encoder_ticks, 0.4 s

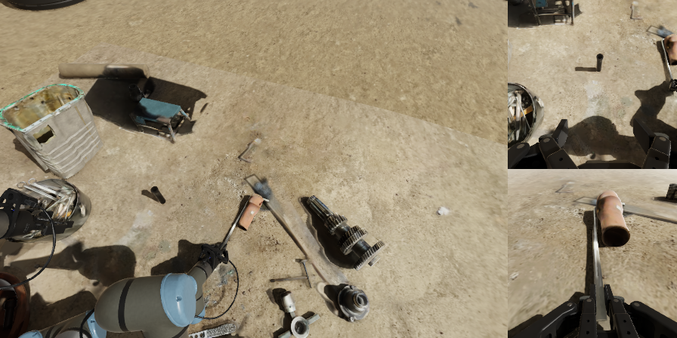R joints -63 -129 -139 44 67 21, 578 -185 25, 78 -6 -62, -8 -100 0, 15. L joints -46 -53 -111 -85 72 41, 373 266 428, 48 0 -88, -1 -100 -1, 87. Camera 328 -442 1171, 52 21 -83, 37 -93 0
1330,584,464,2549,2811,2285,15,1521,1441,786,1084,2869,2514,87

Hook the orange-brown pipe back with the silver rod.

1348,590,437,2567,2794,2304,55,1521,1441,786,1084,2869,2514,87
